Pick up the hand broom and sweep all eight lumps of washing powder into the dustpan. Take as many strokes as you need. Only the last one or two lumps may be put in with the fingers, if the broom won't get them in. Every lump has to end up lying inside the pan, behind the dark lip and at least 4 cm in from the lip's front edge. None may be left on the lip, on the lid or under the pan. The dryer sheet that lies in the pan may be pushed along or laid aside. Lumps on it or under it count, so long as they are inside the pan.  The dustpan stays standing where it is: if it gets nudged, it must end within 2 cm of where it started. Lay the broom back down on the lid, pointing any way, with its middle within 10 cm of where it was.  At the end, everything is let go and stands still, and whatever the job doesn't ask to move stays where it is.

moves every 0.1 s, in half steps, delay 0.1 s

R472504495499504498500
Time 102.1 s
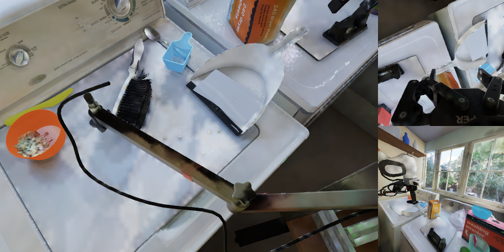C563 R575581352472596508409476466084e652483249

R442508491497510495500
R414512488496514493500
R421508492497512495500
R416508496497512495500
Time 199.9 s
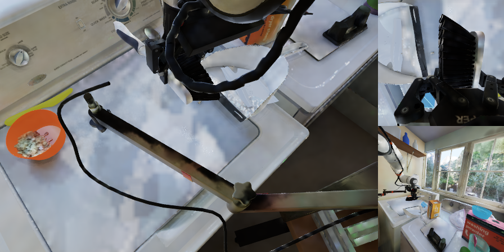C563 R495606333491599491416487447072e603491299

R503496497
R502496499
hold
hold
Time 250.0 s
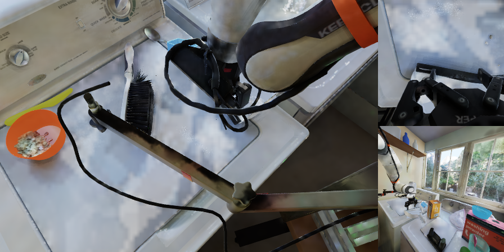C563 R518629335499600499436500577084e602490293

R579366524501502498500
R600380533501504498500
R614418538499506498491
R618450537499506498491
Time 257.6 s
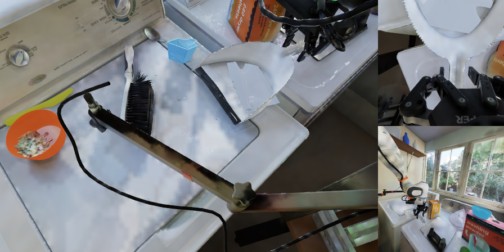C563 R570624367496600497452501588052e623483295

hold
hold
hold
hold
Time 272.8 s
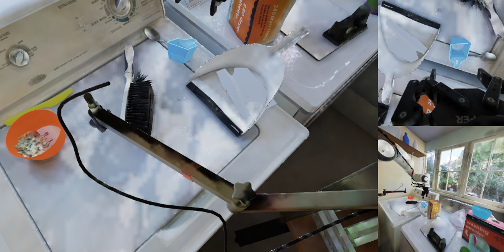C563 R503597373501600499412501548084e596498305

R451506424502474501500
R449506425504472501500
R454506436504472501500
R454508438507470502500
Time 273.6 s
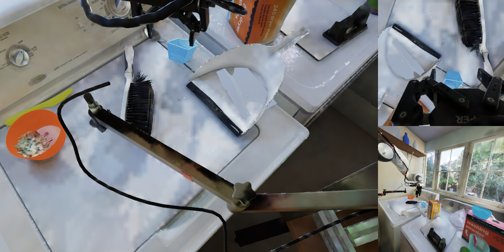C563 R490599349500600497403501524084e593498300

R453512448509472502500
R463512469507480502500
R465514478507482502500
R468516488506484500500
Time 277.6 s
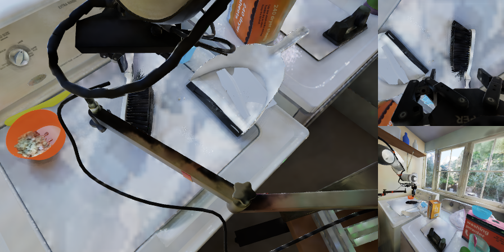C563 R478601332500600500400500500084e588500296

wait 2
R485526498
R472554495
R457578493500502500500
R447598494
R439606496501504502500
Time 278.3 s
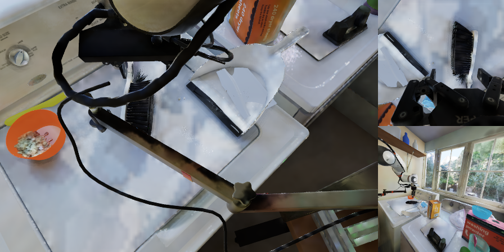C563 R478606330501600500400501499084e586502297

R438598502501506504500
R448586506503506503500
R457570509503504503500
R463558510
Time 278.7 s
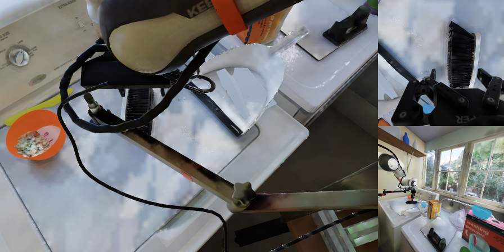C563 R474619329502600499400502500084e580509298

R468548511
R470540510
R472536510
R472534510
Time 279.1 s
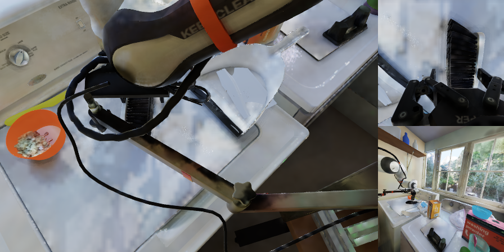C563 R473625329501600498400501500084e578512299

R474532511505502503500
R476536511
R478540510
R478540510
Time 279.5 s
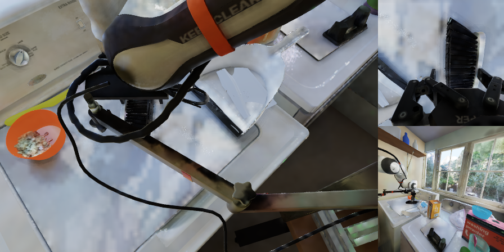C563 R472626329501600499400501500084e578513299

R480540510
R482540509
R482540509
R484538509
R484538509
R484538509
R484538509
R484538509504504499460
R484538509504504499460
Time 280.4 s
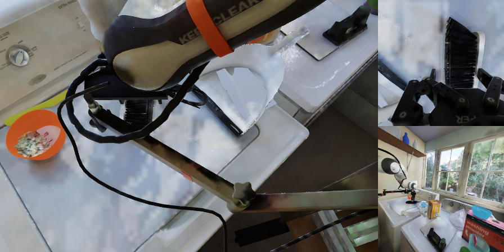C563 R471626329500600499400500500083e577513299

R486540508504504499460
R492546508503504497460
R498552509503502495460
R502558506501502496460
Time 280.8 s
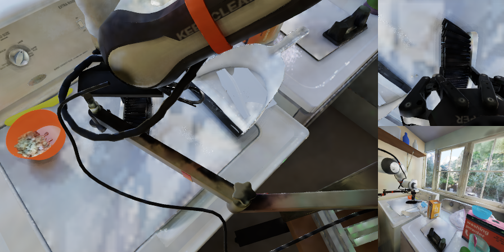C563 R469624329498600500400498501049e577513299

R505558505500502494460e480530503
R500500500500500500500
R500500500500500500507
R502500499500500500507
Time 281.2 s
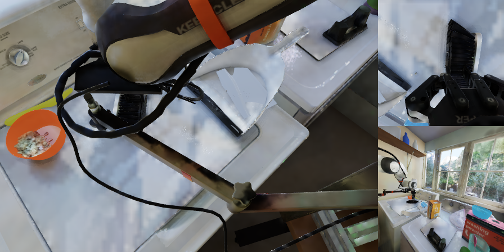C563 R468621330497600500400497501024e578512299

R502506499499500498516
R501504498500500500509
hold
hold
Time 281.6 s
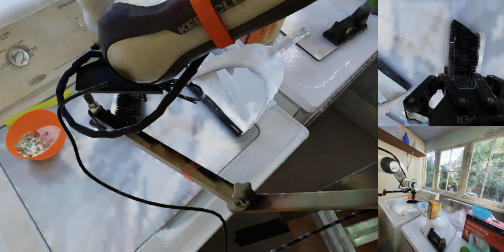C563 R469622330497600500400497501036e578512299

hold
R486496502499500498506
R476494502499502496506
R466490505498502494540
R455488508498504492540
R458494507498504494540
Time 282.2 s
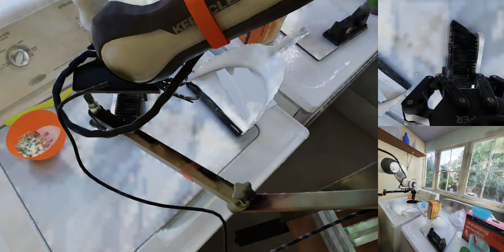C563 R468621330499600500400499501048e577513298

R467502507499504496531
R476508504499504498523
R483510505499502498514
R486518504500502500506
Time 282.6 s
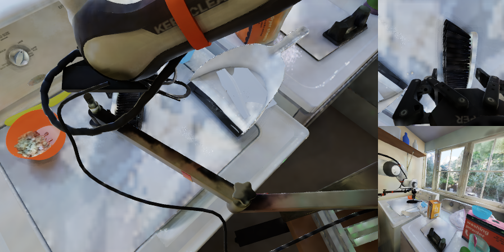C563 R465622330500600500400500501081e574517299

R486524504
R487520506
R485522506
R481520507
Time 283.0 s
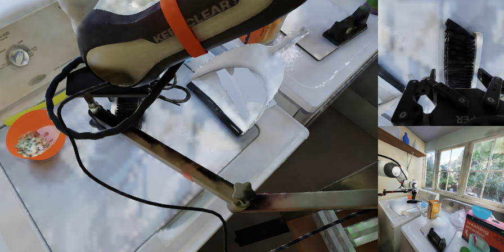C563 R466626330502600499400502501084e573519299

R481520505
R483524507
R485528506
R487532506
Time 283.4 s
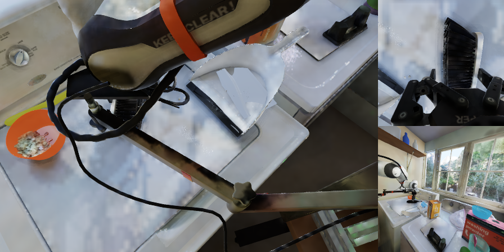C563 R465627330501600499400501501084e573520299

R489536507
R485528506
R483512507
R481500507
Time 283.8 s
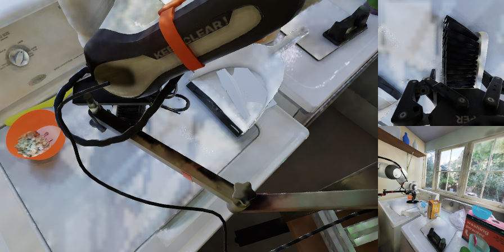C563 R466632330502600499400502501084e572522300

R481494507
R481494507
R481494507
R485496506
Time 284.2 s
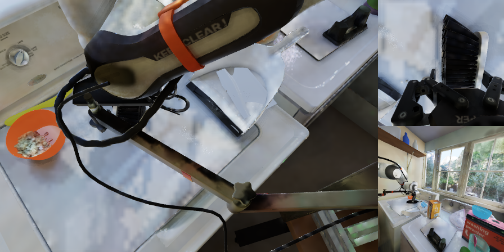C563 R465632330501600499400501501084e572522300

R489500505
R492502502
R496504501
hold
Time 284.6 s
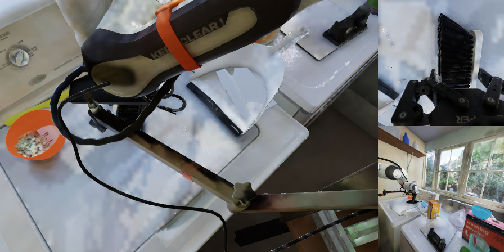C563 R463632331500600500400500502084e571523300

hold
hold
hold
hold
R502494501499500498460
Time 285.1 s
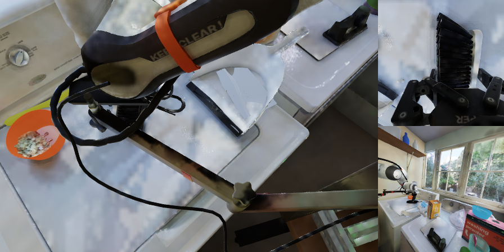C563 R463632331500600500400500502084e571523300

R502492501499500498460
R504492501499500498460
R506494500499500498460
R506496498499500498460
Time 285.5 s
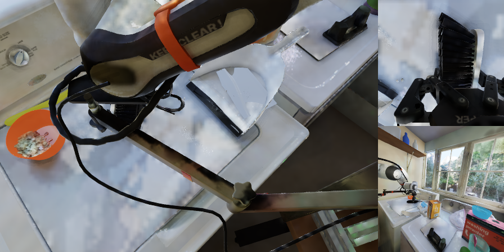C563 R463631331500600500400500502072e571523300

R506496498499500498460
R506496498
R506496498
R506496498
R506496498
R506496498
R506496498
R506496498
R504496499
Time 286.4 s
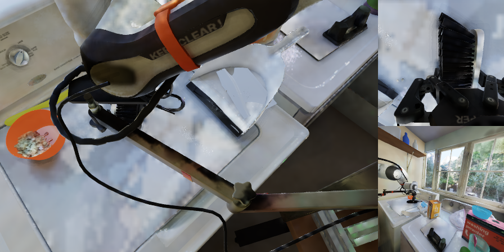C563 R463632331500600500400500502072e571523300

R504496499
R504496499
R502496499
R502496499
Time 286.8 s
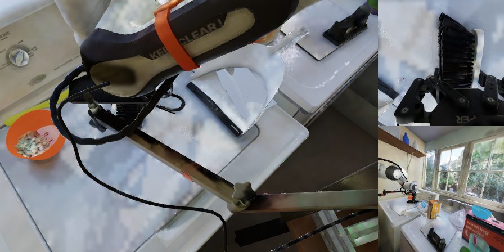C563 R463631331501600500400501502072e571523300

hold
hold
hold
hold
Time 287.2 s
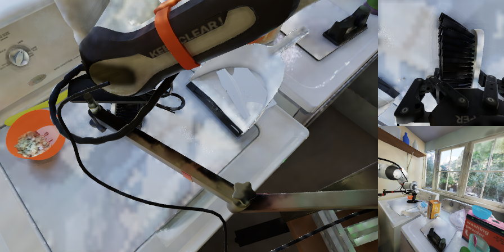C563 R463631331501600500400501502072e571522300

hold
R512480497498498501490
R522460496498494501490
R540458493497480505490
R553464490496464507490
R565478489494454510490
R567490486493448512490
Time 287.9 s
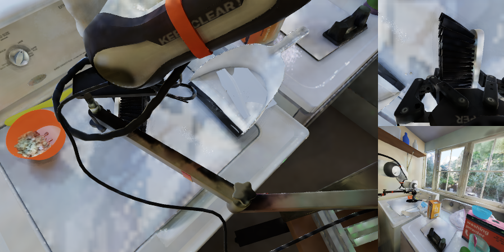C563 R467626330500600499400500493072e575517299

R569496486492446515490
R566496484492446517490
R548494485493462514490
R543494484493464514490
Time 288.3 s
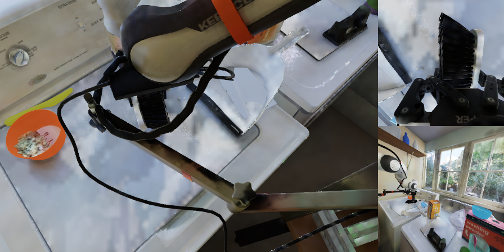C563 R476625330497600496405496469072e582509301

R535492482493466514490
R531494483493466514490
R522502488493476512490
R510506491495484512490
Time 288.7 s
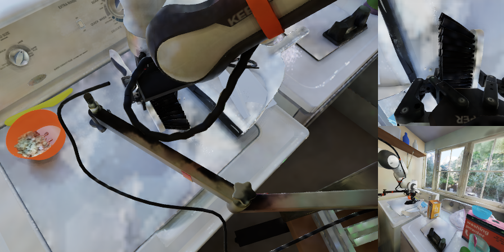C563 R483625328496600494411493455072e587504302

R502510491495490512490
R495514491495492512490
R494514493494494510490
R493512496494496510490
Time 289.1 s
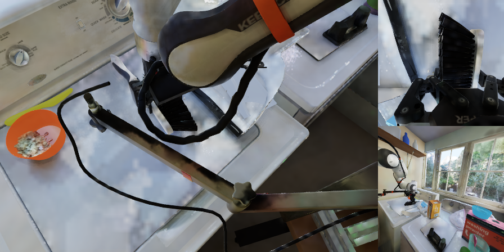C563 R485627328495600494414492450072e588503303

R489508497494496510490
R487504497494498510490
R485500498494498510490
R482500496494498510490
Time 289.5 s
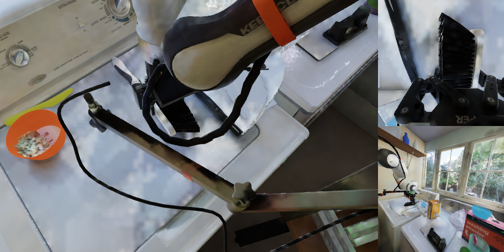C563 R486629327495600493414493450072e588503303

R482500496494498510490
R482500496494498510490
R487500499496498507490
R492502500
R494502500
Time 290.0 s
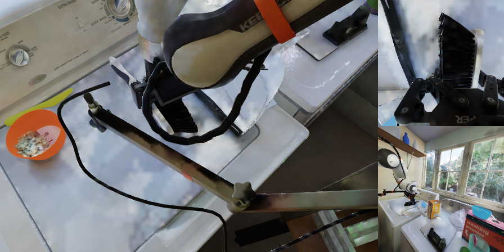C563 R485628327492599492415489449072e588503303

R496504499
R498504499
R498504499
hold
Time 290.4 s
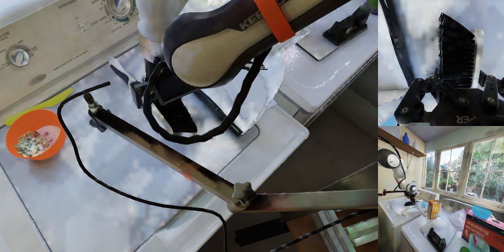C563 R484628327491599491415488449072e588503304

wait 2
R499502502
R499506502
R499508502
R499512502
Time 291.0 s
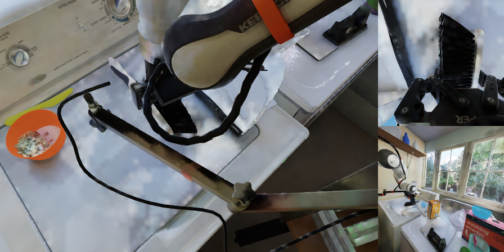C563 R484629327491599491415488449072e588504304

R499512502
R499512502
R499512502
R499512502
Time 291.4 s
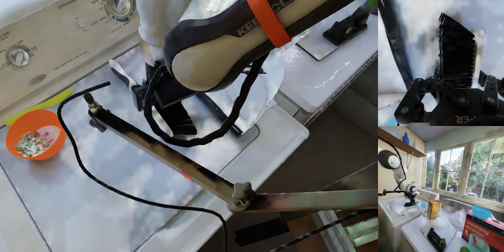C563 R484631327491599491415487449072e588504304

R499510504
R500500500
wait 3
R480494493
R463490485500498500490
R457488485
R455492485
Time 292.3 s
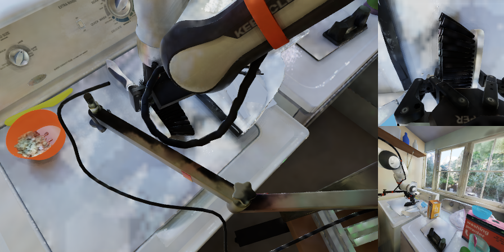C563 R482630326490599491415486448072e587505304

R458498489501498496490
R463502493
R468502496
R475502499502500493490
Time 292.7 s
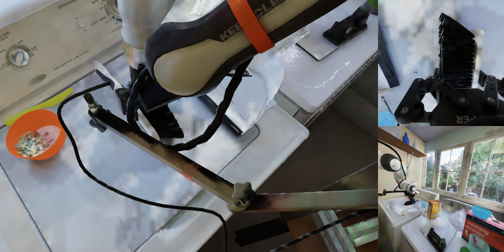C563 R476629323488599490417485447072e584507304

R478502502502500493490
R482502503502500493490
R484504502502500493490
R488508501504500493490
